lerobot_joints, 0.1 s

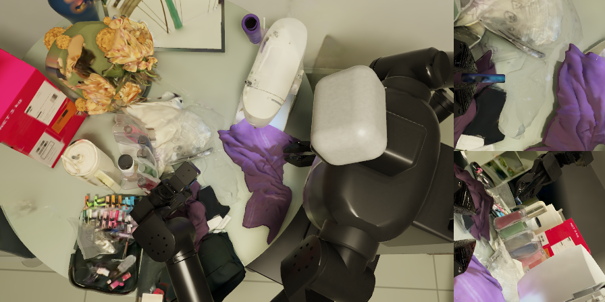R joints 48 -38 41 -103 -19 -53 -8, 153 -76 162, 87 49 -8, 41 -80 -43, 27. L joints -30 53 -36 -117 -11 24 -84, 391 155 182, -6 -43 -90, -93 35 -10, 9. Camera 192 287 1258, 12 -26 -96, -90 -43 0
{"right_j1.pos": 47.7, "right_j2.pos": -38.4, "right_j3.pos": 41.1, "right_j4.pos": -103.5, "right_j5.pos": -18.9, "right_j6.pos": -53.1, "right_j7.pos": -7.6, "right_grip.pos": 30, "left_j1.pos": -29.7, "left_j2.pos": 52.8, "left_j3.pos": -36.3, "left_j4.pos": -116.6, "left_j5.pos": -10.9, "left_j6.pos": 24.0, "left_j7.pos": -84.3, "left_grip.pos": 10}

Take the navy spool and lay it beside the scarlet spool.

{"right_j1.pos": 46.3, "right_j2.pos": -36.6, "right_j3.pos": 42.1, "right_j4.pos": -102.5, "right_j5.pos": -19.4, "right_j6.pos": -53.1, "right_j7.pos": -6.9, "right_grip.pos": 30, "left_j1.pos": -31.0, "left_j2.pos": 53.5, "left_j3.pos": -38.4, "left_j4.pos": -116.3, "left_j5.pos": -11.1, "left_j6.pos": 19.7, "left_j7.pos": -84.0, "left_grip.pos": 0}
